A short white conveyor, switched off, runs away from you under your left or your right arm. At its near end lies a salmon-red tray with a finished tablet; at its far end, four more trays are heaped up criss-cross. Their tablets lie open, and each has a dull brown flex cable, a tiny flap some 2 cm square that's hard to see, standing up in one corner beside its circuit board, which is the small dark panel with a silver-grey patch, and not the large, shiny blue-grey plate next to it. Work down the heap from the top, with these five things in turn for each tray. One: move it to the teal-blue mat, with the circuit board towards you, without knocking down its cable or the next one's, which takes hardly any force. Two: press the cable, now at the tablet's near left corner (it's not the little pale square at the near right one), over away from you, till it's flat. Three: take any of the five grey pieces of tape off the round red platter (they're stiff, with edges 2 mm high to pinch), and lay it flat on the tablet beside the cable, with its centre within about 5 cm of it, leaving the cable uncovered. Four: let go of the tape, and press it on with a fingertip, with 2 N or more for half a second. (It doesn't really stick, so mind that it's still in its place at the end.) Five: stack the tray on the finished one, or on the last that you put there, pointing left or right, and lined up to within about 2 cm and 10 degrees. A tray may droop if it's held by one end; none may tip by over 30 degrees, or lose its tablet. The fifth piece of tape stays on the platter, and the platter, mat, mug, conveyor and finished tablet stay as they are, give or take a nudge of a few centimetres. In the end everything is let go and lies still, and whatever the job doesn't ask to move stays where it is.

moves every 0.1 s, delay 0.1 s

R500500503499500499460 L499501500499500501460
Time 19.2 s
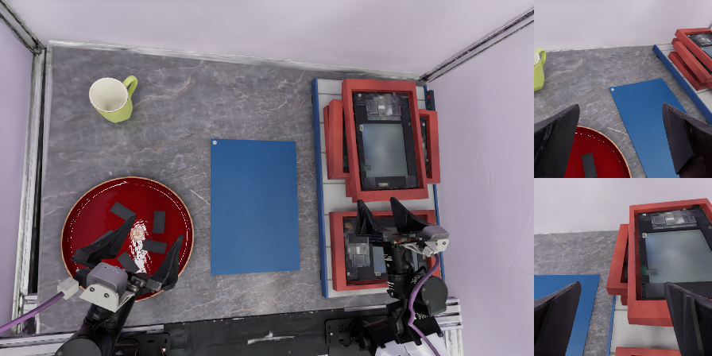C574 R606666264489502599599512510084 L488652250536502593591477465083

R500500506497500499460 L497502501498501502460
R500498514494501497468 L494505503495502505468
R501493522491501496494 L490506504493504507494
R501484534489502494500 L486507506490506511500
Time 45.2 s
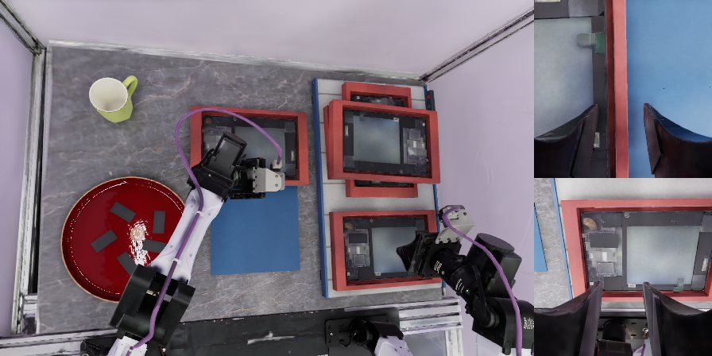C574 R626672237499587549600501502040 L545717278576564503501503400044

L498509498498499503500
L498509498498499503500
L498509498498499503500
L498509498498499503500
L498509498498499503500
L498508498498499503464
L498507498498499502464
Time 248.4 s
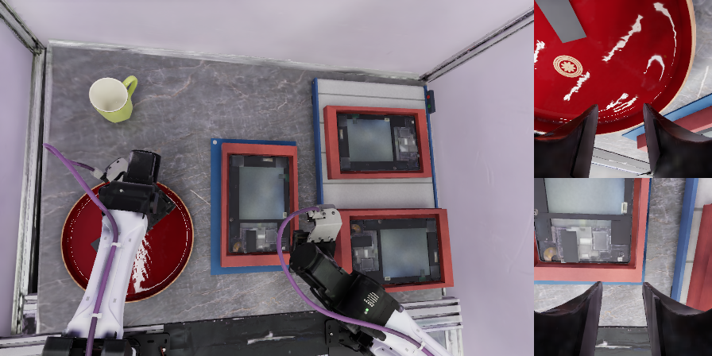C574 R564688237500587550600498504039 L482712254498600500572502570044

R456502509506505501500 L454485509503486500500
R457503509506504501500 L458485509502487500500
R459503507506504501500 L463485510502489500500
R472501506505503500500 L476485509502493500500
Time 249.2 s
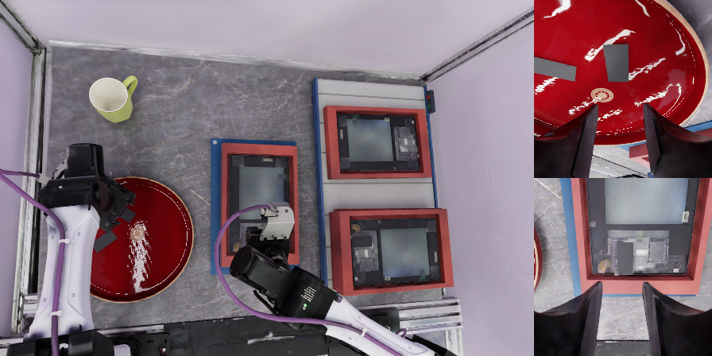C574 R541692240498585553600501501039 L464711257497600500555502583044

R488500502504502497500 L492487503
R492499502503502497500 L494487503
R493498502504502497500 L496488503
R493498502503502497500 L496488503
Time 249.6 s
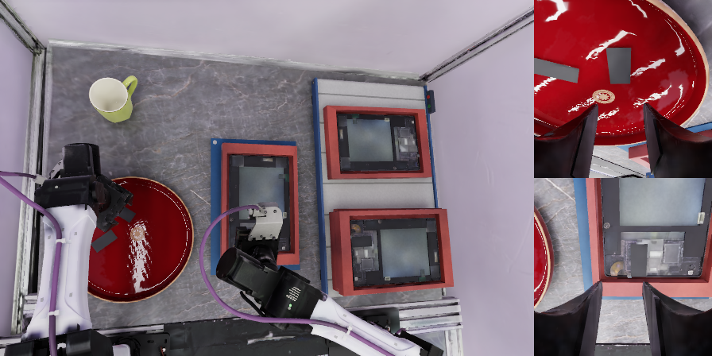C574 R536693240498584553600501501039 L463711257497600500554502584044

R494499501503502497500 L496487503
R494499502503501497500 L496489502
R494499502503501497500 L498493500
R497499501503501497500 L499496498
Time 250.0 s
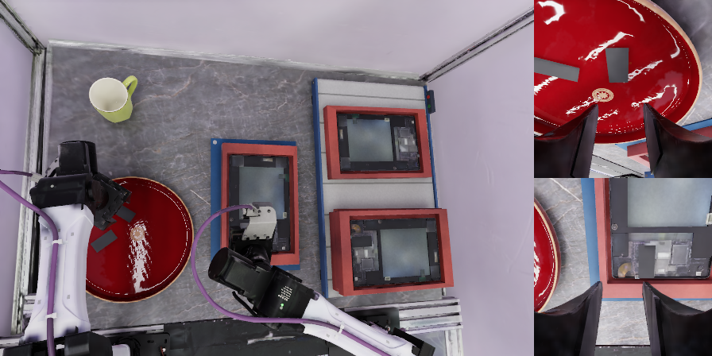C574 R533694240498584554600502500039 L462709258497600501554501584044

R499498501503501497500 L501497499
R502497500503501497500 L500497501
R502497501503501497500 L500497502
R502497501503501497500 L500497502
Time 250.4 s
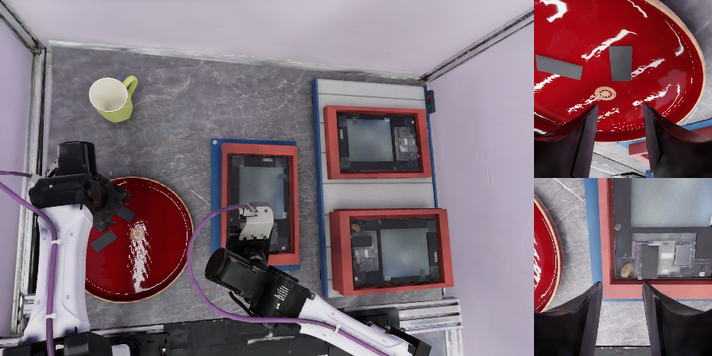C574 R532694240498584554600501501039 L462709257497600499554502584044

R502497501503501497500 L500497502
R502497501503501498500 L500498501
R502498501 L500498501
R502500501 L500498501
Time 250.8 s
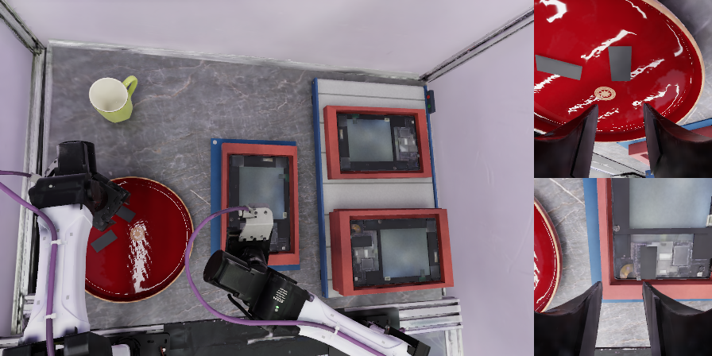C574 R532693240500583556600500500039 L462709257497600500554502584044

L500498501
L500498501
L500498501
hold
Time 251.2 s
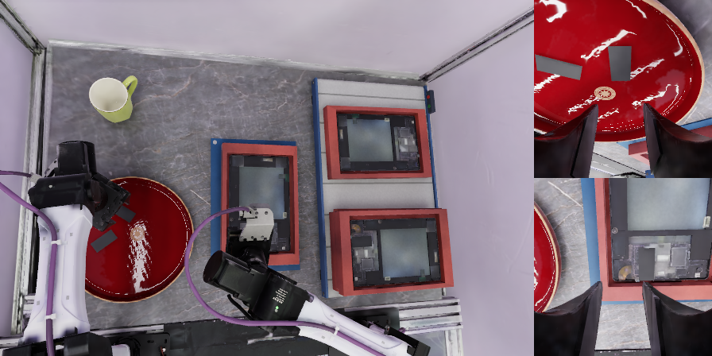C574 R533693241501582557600499499039 L462708257497600500554501584044

hold
hold
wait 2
R499502503500500500506
R498504507501500499506
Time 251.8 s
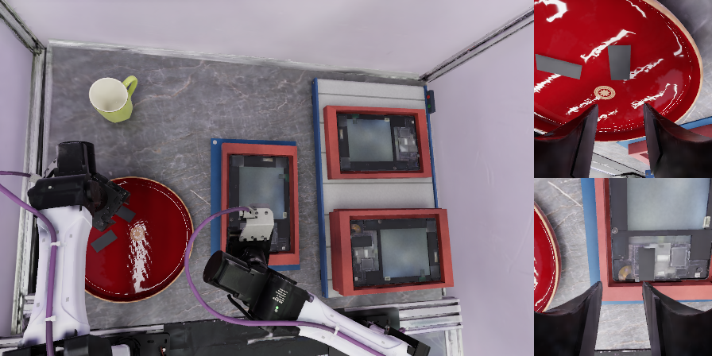C574 R533693241501582557600499499040 L462708257497600501554501584044

R494508518504500499500
R490513528507500499500
R486515539510499499500
R484513545512499499500
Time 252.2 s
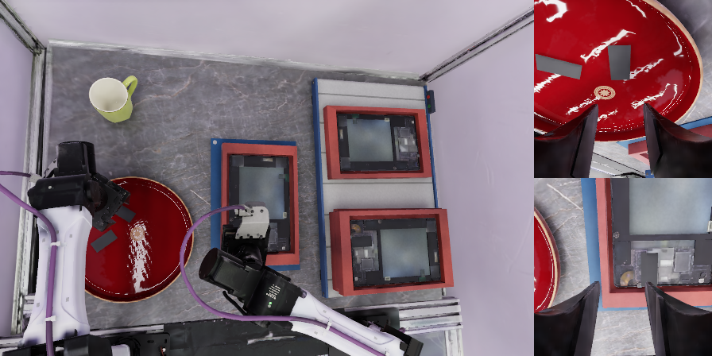C574 R531697243502581558600497500045 L462708257497600501554501584044

R484510550513499500500
R483507552514499500500
R484509548514499500500
R485511545513499500500
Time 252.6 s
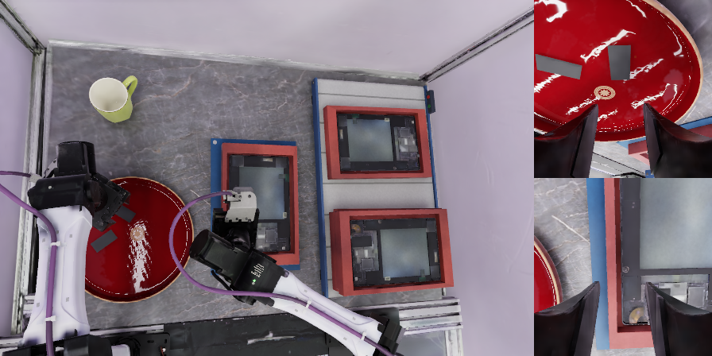C574 R527703254504576565600495500045 L462708257497600501554501584044

R488517534510499501500
R491519526508499501500
R494515519506499502500
R499517512504499500500
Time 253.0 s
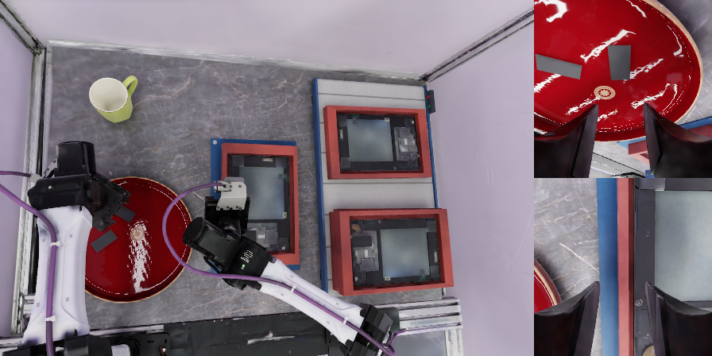C574 R524709262503571571600496501045 L462708257497600501554501584044

R502519509
R503520508
R504518507
R505516506
